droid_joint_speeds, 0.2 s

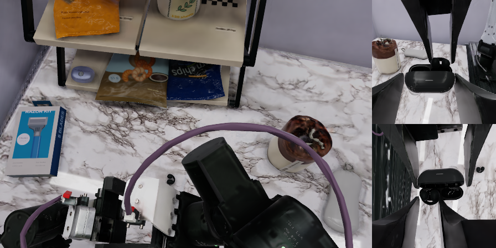R joints 49 96 103 -71 -32 -39, 184 18 250, -16 64 -75, 99 14 -10, 26. L joints -30 69 13 79 47 -17, 192 48 228, 19 -95 25, -98 -20 0, 69. Camera 156 -5 777, 38 10 -92, 25 -97 0

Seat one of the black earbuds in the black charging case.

[0.05, 0.03, -0.03, 0.07, 0.02, 0.04, 0.80, 0.00, 0.00, 0.00, 0.00, 0.00, 0.00, 0.73]
